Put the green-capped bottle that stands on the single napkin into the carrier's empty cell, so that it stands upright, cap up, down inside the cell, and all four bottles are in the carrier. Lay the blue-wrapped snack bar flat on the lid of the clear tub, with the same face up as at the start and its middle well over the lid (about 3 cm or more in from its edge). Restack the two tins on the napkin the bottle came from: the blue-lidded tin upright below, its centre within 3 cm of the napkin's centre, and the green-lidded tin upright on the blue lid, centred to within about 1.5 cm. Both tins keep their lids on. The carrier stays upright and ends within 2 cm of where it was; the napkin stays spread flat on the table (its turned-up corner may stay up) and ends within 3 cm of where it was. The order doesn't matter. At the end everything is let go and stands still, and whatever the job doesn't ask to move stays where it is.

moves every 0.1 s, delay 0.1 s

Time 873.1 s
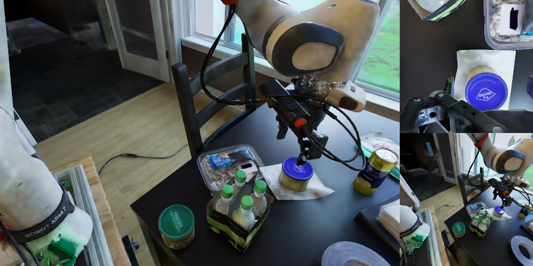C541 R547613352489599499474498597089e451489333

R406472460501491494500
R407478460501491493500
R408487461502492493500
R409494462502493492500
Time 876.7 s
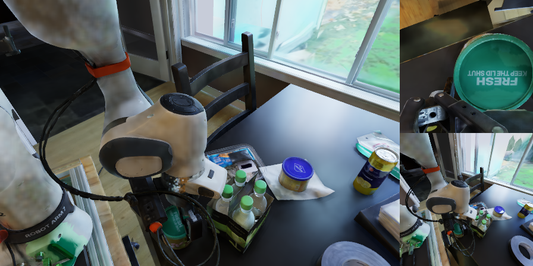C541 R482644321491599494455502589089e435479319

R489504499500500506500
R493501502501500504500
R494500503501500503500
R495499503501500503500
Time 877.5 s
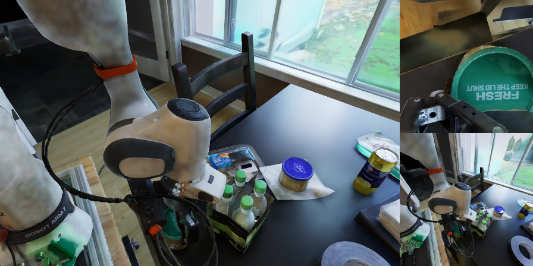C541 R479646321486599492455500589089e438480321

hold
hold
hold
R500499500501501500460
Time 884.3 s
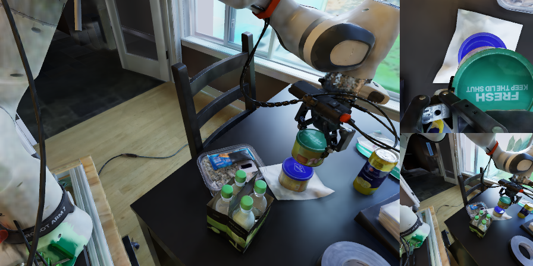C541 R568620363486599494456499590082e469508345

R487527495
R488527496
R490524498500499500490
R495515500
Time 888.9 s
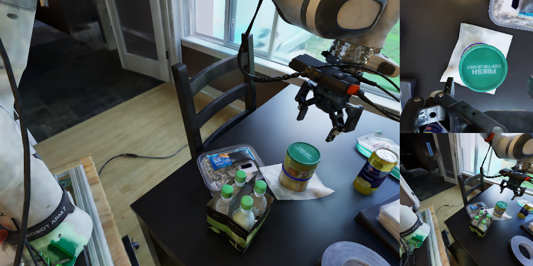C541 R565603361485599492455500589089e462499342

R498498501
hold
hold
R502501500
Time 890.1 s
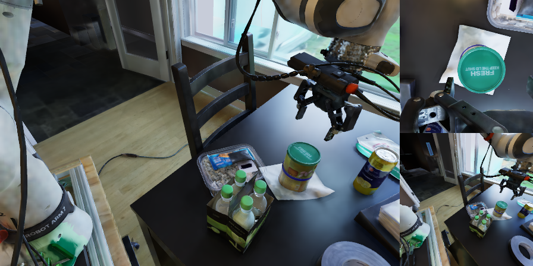C541 R564602361485599493455499589089e461498341

hold
hold
hold
hold
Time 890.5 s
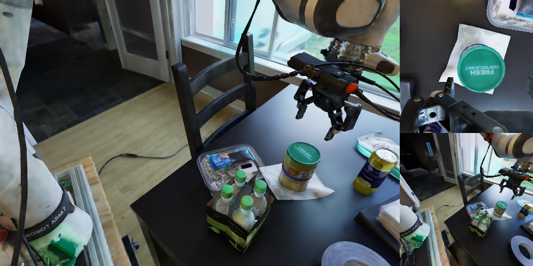C541 R564602361486599493455499589089e461498341

hold
hold
hold
hold
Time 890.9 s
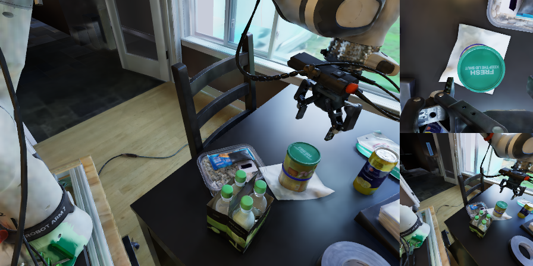C541 R564602361486599493455499589089e461498341

hold
hold
hold
hold
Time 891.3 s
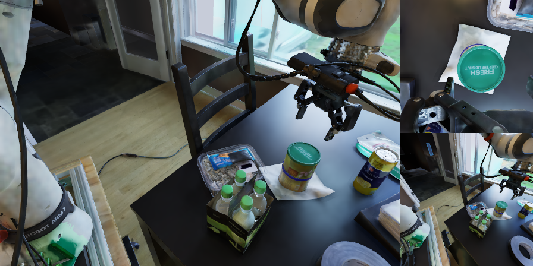C541 R564602361486599493455499589089e461498341

done
